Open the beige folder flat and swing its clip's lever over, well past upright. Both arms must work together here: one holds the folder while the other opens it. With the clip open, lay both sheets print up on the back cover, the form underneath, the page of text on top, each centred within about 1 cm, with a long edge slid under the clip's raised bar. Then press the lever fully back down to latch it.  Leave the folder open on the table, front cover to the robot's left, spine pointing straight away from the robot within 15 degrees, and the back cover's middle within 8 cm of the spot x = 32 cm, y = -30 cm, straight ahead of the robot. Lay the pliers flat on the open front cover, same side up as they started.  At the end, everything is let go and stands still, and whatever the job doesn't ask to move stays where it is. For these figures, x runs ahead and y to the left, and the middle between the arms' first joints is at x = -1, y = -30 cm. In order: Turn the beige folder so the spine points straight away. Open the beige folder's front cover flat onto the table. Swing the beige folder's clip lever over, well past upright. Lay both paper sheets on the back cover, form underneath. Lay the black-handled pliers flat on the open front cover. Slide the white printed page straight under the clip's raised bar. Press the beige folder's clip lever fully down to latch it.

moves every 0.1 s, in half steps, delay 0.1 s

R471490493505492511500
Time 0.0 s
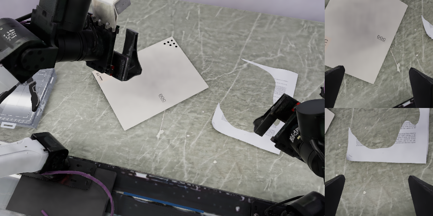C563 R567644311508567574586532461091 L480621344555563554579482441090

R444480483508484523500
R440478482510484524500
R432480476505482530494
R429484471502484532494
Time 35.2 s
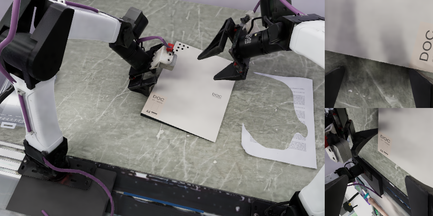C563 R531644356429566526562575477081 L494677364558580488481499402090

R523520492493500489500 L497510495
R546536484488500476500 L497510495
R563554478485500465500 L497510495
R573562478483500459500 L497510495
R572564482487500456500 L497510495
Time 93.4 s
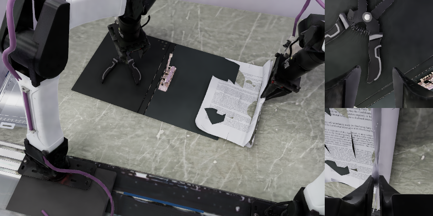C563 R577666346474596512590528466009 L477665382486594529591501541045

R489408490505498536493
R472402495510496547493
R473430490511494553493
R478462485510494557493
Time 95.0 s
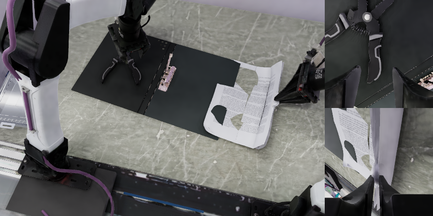C563 R584666344442577526573564474009 L477665382486594529591501541045

R504558476485498500492
R506562476484498496493
R508566475483498492493
R508572473483498490493
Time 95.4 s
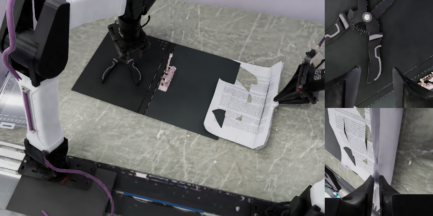C563 R584667344442577526573564474009 L477665382486594529591501541045

R510574473477500475492
R514576472472500462493
R517576471465500445492
R525574467461500434492
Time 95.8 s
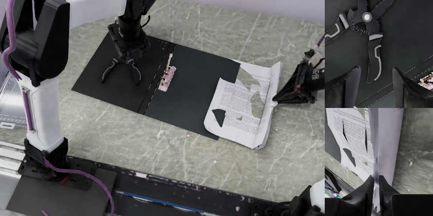C563 R582667345446580525576559473009 L477665382486594529591501541045

R534574465459502426492
R546574460456502422493
R551572458459502434493
R557572455464504447493
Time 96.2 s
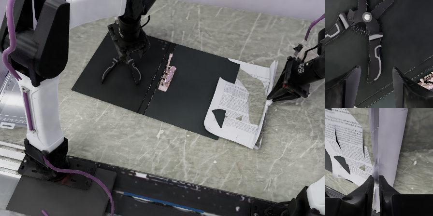C563 R580668346464592518587540470009 L477665382486594529591501541045

R559570454469504458493
R559570454470502464493
R558570452471502466493
R558570452471502466492
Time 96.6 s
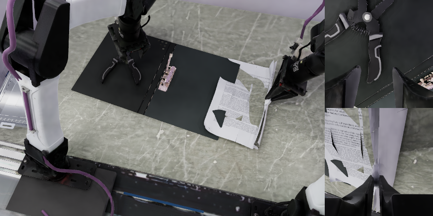C563 R579668346467593517587537468009 L477665382486594529591501541045

R558570452471502466492
R558570452471502466492
R566566450471502466492
R574562448471500466492
R579562445471500466492
R585560444471500466492
R585560444471500466492
R586562441471498466492
R586566441471498466492
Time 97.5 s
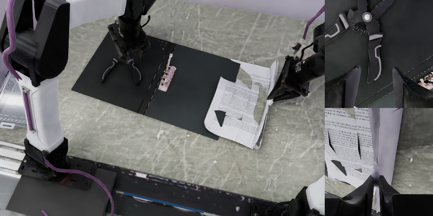C563 R581668345467593517587537467009 L477665382486594529591501541045

R583566444471498466492
R579570445471498466492
R575572446473498468492
R569572448473496468492
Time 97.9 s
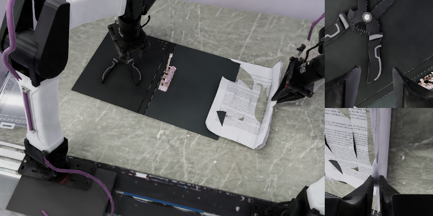C563 R584668344469594517587535466009 L477665382486594529591501541045

R563570449474496469492
R556568453475498473492
R552566454475498475492
R552566454475498475492
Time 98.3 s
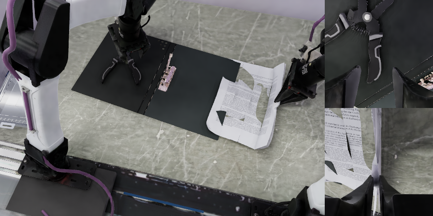C563 R586668343472595516589532466010 L477665382486594529591501541045

R550566454475498475492
R550566454475498475492
R550566454475498475492
R556566453470498464492
R562566449465498453492
R567566448463498443492
R569564448459500434492
R564560451459502436491
R558554452461504442490
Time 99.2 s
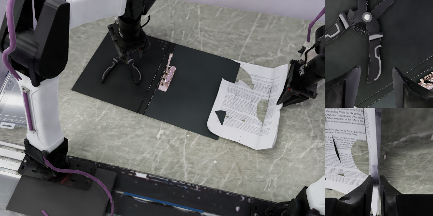C563 R590671342488599511593515466012 L477665382486594529591501541045

R552550454464504455490
R547544457469504467490
R540538461473504476490
R531532466477504483490
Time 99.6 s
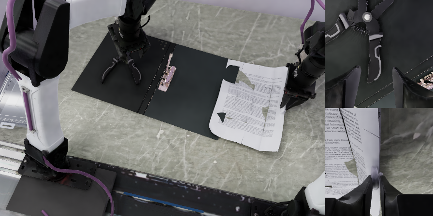C563 R593673341502600505594500466012 L477665382486594529591501541045

R525530467478504487490
R519530468479504489490
R515526471482502492490
R507516478486502495490
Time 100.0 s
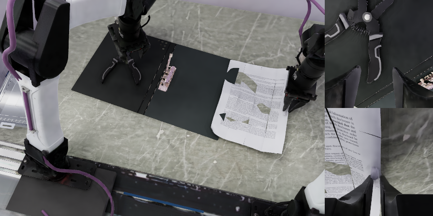C563 R596676339507600501593494465011 L477665382486594529591501541045

R505510480489500497490
R505508480489500497490
R505508480489500499490
R505508480491500498490
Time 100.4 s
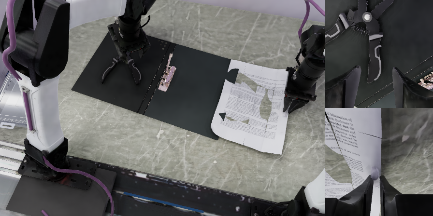C563 R596676339507600500593494464011 L477665382486594529591501541045

R503508481491500498490
R503508481491500498490
R496508484496498507490 L519496520498516500493
R489506488501498518490 L539490542498530500493
R481504490503498528490 L561486561496544499487
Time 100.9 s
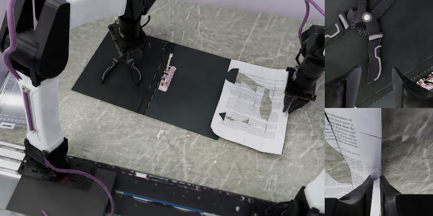C563 R596676339507600500593494464011 L478665384486594530592502539038

R472504495507498537490 L574482564496554499491
R449502503509496535490 L579484552492560500486
R427500514508494531490 L579486542490562501492
R411498524509494527490 L581490535488562501487
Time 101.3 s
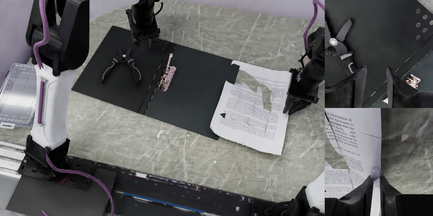C563 R595677338499600500593501462011 L490663397494594533599501517023

R399498532511494526490 L581496527488562501492
R403496533511498526490 L569500512488554501490
R416494534512500524490 L559502496488546501495
R424494536512502524490 L548502486488540503494
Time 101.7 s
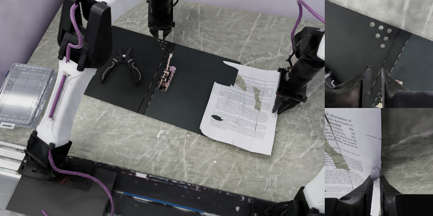C563 R586677339495600499594504465011 L502664402501595532600501493012

R429492538514502521490 L545498491490536501500
R430492540514502521490 L547502488492536500500
R428490543514502523490 L545508482492534500500
R426490543514502523490 L543512473490534501492
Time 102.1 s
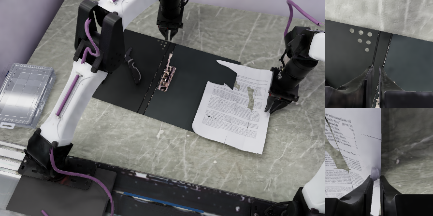C563 R581677340493600499593506465011 L509665403504595530598502480008

R426490543514502523490 L545510474492534500492
R421488545514500523490 L533512477491528498504
R417486548516500523490 L517516479492520500507
R420486549516500523490 L503518479490512501506
